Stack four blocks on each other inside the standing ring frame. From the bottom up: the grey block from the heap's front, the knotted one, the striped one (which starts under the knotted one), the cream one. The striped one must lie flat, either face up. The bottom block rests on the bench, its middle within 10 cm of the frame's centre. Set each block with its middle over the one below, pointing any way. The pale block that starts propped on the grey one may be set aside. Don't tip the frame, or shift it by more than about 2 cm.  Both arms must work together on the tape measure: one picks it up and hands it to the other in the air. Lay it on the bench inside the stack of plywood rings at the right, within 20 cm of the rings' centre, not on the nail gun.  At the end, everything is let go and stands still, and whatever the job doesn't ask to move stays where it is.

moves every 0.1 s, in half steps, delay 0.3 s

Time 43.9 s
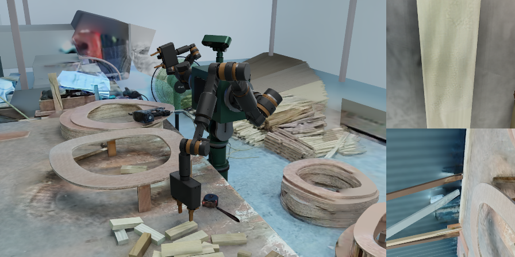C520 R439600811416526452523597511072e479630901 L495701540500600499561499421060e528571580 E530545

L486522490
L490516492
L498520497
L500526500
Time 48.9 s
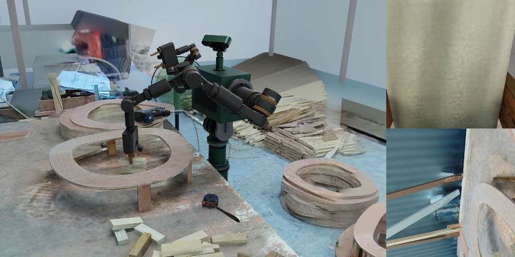C520 R439600811416526452523597511072e479630901 L430692640501600496496496400038e499585631 E530545

hold
hold
hold
L501508502
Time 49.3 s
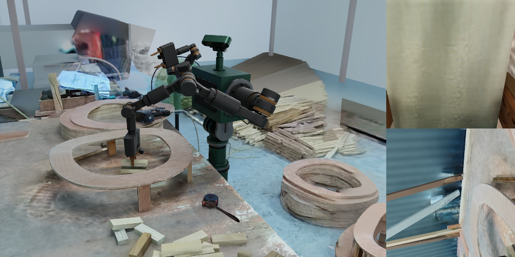C520 R439600811416526452523597511072e480630901 L429699651500600500492500400038e496592635 E530545

L501516502
L501516502
L501512502
L500506500499500503519
L500502500499500503519
L502500499500500500516
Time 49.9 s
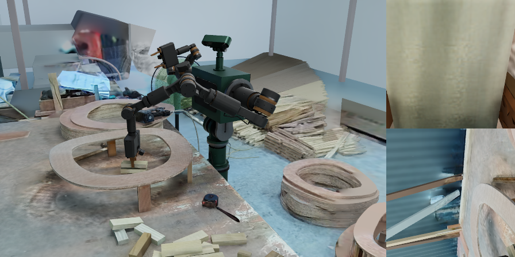C520 R439600811416526452523597511072e480630901 L429701651501600500493500400038e496593634 E530545

L500500500500500500505
hold
hold
hold
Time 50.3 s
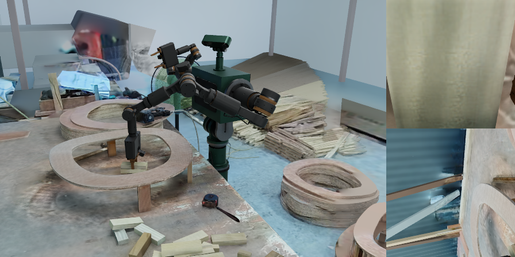C520 R439600811416526452523597511072e480630901 L430702651500600500492500400056e496593635 E530545

L500468500500500500505
L500436500500500500505
L497426499500486507500
L497432499501472513500
L497458499501482509500
L499486498
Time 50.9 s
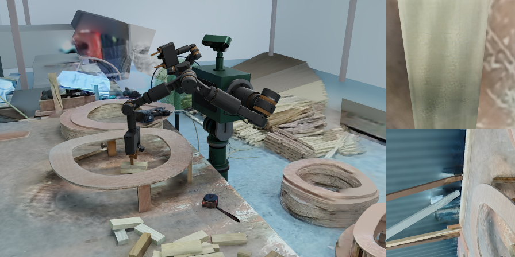C520 R439600811416526452523597511072e480630901 L430694651499600499495499400061e498588635 E530545

hold
hold
hold
hold
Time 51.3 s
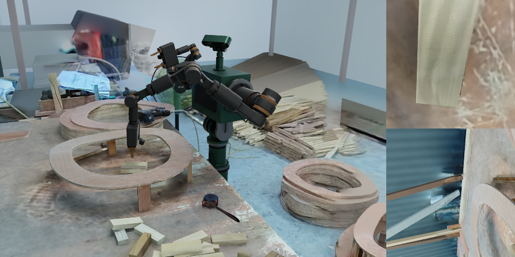C520 R439600811416526452523597511072e480630901 L429686650494600499505500400061e501580635 E530545

L491484475499496503500e504492488
L474440405498488508500e516470459
L462386320495476515500e535446425
L473342251494466520500e557428397
L503318217497460521500e578422381
L512390330499474513500e551456429
L536398334501474513500e561458429
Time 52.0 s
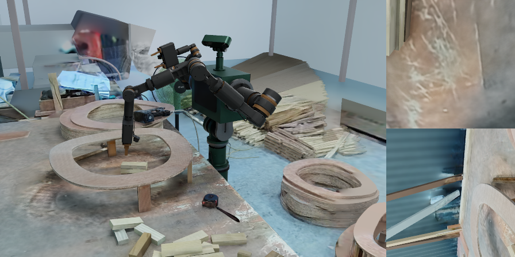C520 R440600811416526453523597511072e480630901 L424670625487599497517499402061e506573624 E530545

L574374282506468517500e591450404
L595370270507464519500e606454399
L592412333509472513500e586472423
L561452403507484507500e554486455
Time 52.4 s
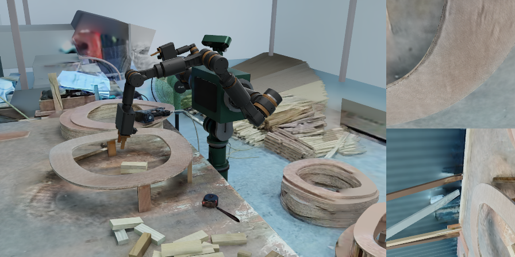C520 R439600811416526452523597511072e480630901 L430643580477597493539502408061e520562605 E530545

L525482465502494503500e522496483
L503496493
hold
hold
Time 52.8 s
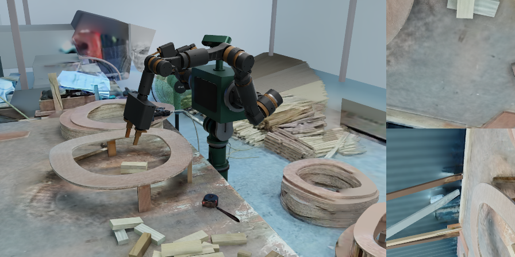C520 R439600811416526452523597511072e479630901 L446627549471595492554509416061e536556591 E530545

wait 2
L498516497e498506494
L491560487503502501500e488520481
L486614474e480540468
L491660468e473556458
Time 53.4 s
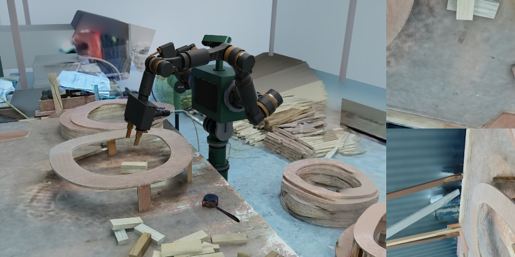C520 R439600811416526452523597511072e479630901 L446627549471595492554510416061e536557590 E530545

L501684471e474564455
L513688475e475568454
L521674482e480566458
L526640488e487554468
